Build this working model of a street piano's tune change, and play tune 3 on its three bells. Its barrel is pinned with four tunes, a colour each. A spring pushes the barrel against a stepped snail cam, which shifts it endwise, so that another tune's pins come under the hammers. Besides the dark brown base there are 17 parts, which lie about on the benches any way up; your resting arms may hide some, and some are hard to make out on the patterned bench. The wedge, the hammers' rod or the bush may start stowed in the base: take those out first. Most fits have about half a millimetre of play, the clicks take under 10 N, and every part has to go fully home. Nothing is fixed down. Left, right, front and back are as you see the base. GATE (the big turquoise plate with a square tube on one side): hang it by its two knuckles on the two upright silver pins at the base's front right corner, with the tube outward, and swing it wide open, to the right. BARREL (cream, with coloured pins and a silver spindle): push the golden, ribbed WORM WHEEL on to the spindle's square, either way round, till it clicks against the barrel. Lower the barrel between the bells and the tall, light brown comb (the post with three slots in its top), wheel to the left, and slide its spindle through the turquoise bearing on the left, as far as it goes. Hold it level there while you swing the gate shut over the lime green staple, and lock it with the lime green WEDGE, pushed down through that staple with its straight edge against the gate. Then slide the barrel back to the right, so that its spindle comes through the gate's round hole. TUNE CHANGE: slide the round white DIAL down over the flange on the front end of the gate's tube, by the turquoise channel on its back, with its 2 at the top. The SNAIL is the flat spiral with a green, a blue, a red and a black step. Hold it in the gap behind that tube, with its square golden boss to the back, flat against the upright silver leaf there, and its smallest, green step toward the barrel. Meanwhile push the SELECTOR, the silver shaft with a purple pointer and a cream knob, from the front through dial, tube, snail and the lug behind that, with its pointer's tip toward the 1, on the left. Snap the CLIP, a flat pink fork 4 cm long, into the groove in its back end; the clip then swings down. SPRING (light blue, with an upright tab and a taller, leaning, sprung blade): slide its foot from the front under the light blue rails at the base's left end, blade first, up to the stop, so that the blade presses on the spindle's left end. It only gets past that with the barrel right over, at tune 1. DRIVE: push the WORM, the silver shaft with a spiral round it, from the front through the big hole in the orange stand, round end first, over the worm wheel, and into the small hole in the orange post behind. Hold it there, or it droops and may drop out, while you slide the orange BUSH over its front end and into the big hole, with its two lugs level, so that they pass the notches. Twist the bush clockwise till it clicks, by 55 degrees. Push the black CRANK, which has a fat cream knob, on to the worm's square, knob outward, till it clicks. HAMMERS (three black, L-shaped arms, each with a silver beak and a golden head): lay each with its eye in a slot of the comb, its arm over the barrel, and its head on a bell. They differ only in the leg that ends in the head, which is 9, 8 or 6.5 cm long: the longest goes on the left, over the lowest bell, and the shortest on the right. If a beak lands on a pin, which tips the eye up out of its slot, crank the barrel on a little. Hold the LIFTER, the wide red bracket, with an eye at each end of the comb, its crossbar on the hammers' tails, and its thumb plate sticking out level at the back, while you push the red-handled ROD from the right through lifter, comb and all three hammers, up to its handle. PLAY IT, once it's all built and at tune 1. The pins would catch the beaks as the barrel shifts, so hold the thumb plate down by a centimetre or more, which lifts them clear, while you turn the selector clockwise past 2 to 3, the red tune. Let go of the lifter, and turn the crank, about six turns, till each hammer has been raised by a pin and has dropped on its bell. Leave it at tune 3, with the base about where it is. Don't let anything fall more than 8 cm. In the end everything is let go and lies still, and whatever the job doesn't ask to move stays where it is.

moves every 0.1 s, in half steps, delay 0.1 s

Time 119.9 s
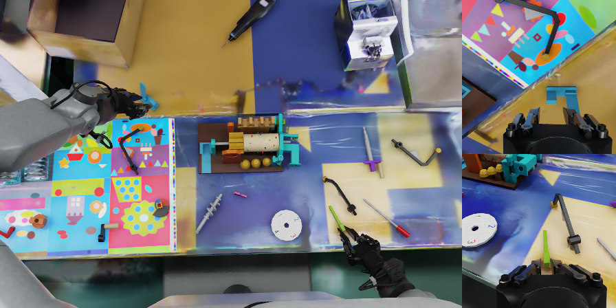C575 R576785273469571563590501543013e626664166 L440764357534586538424501564040e390633273

R500498502500500500491
R500498502500500500491
R500498502500500500491
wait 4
R500470500
R500438500
R494422506504488492491
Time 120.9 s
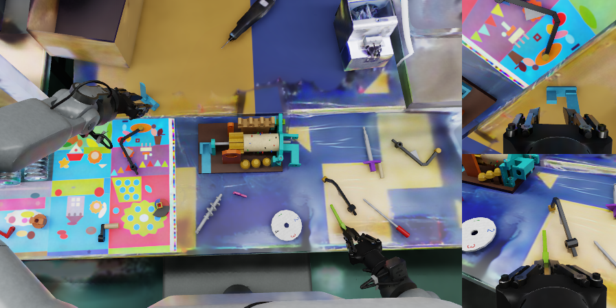C575 R577780274470571563591502542009e627661166 L440764357534586538424501565040e390633273

R492422510509476484491
R487432515511470480491
R487444515511468478491
R485448517511468480491
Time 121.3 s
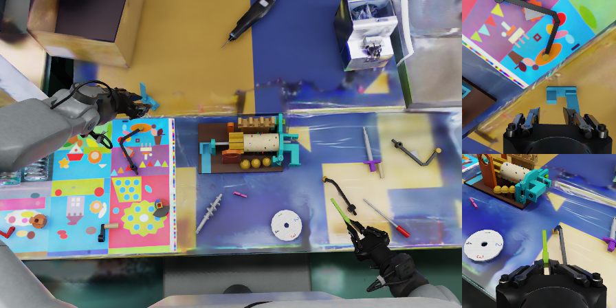C575 R575766277468571563582489555010e632650168 L440764357534586538424501565040e390633273

R485448519509468480491
R485448519509468478491
R485448519511468478491
R485454517511468480491
